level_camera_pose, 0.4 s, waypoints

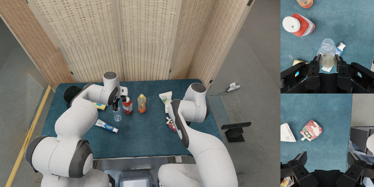R 267 935 449, -1 100 -1, 3 -1 -100, 85. L -168 989 566, -3 100 -2, 7 -2 -100, 29. Camera 1236, 0 82 57, 100 0 0
R567734362499600499503499400085 L458747392497600498507498400029

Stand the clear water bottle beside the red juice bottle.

L448746399500600500507500400000
